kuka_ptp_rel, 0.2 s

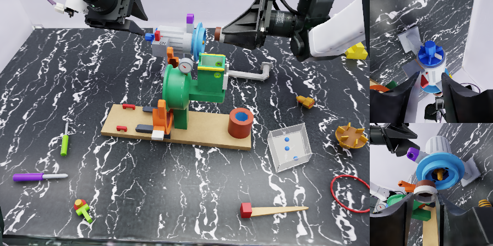R joints 7 140 91 54 -72 64, 500 -68 138, 17 99 1, 52 -8 -85, 35. L joints -13 115 100 -41 4 -91, 492 143 158, 54 -20 -81, 80 -16 57, 32. Camera -104 -8 483, 67 5 -74, 6 -100 -2

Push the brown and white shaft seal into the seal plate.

R: PTP_REL {A1 0.18, A2 0.77, A3 0.96, A4 -0.23, A5 0.20, A6 0.12}
R: GRIP(0.0)
L: PTP_REL {A1 -0.40, A2 1.84, A3 2.16, A4 -1.46, A5 -1.37, A6 -0.66}
L: GRIP(32.1)
